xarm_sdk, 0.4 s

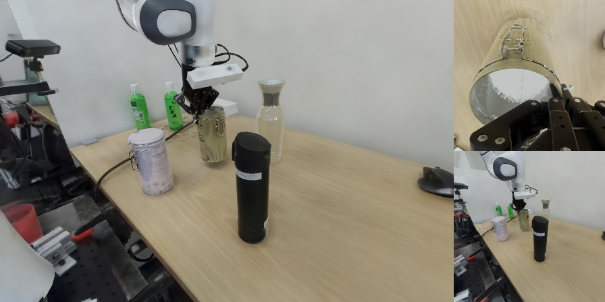R 490 150 170, 5 23 -97, -98 18 -1, 5. Camera 122 -401 396, 58 67 -46, 74 -67 -6
arm.set_servo_cartesian([490.0, 149.9, 169.6, -179.6, 13.9, -100.5])
arm.set_gripper_position(51)

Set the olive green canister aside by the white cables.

arm.set_servo_cartesian([509.8, 277.4, 165.5, -179.8, 13.8, -100.5])
arm.set_gripper_position(5)
